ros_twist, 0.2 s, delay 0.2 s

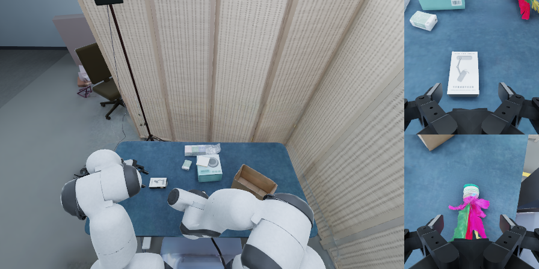R 282 -41 109, 11 -45 -89, -97 -23 -1, 85. L 488 335 94, 0 -65 -76, -100 -1 1, 85. Camera -53 -2 1121, 67 -3 -74, -2 -100 1

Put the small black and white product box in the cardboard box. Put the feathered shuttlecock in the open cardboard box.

right_twist: {linear: {x: -0.004, y: 0.022, z: -0.019}, angular: {x: -0.05, y: 0.00, z: 0.02}}
right_gripper: {position: 0.085}
left_twist: {linear: {x: 0.015, y: 0.008, z: -0.020}, angular: {x: -0.08, y: 0.00, z: 0.00}}
left_gripper: {position: 0.085}
